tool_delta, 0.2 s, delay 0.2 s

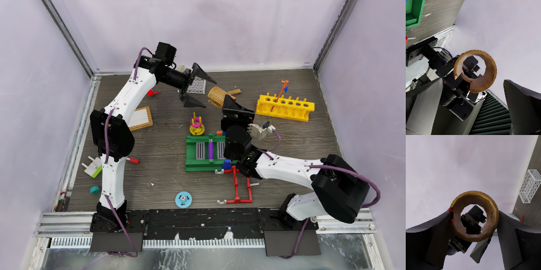R 67 682 510, 17 1 99, 1 100 -1, 60. L -5 674 554, 88 46 -6, 42 -74 53, 87. Camera 950, -3 87 50, 100 3 0

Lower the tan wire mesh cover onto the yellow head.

R500500500500500500486 L501501519500500500501
